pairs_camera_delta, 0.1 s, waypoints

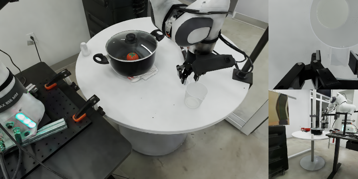R 231 -36 701, 3 65 76, -98 18 -11, 48. Camera 582, -4 -65 -76

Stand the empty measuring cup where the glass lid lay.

position x=-6 y=-50 z=-59 rotation rx=-0.2 ry=-0.1 rz=-0.4 grip=+40
